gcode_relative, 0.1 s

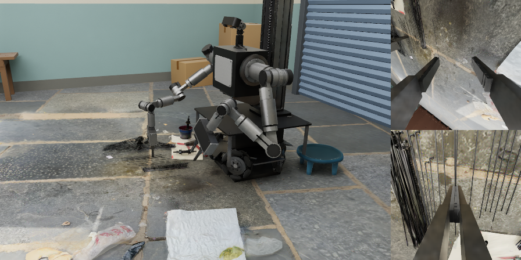R 435 -263 54, 0 -1 -100, -12 -99 1, 1. L 345 241 255, 26 -48 -84, -1 87 -50, 46. Camera 862 1675 937, -32 -88 -34, -94 34 0

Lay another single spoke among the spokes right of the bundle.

T1 G91 G1 X2.5 Y-10.5 Z-7.0 A0.1 B0.1 C0.2 S0.0
T2 G91 G1 X0.0 Y0.0 Z0.0 A0.0 B0.0 C0.0 S46.9
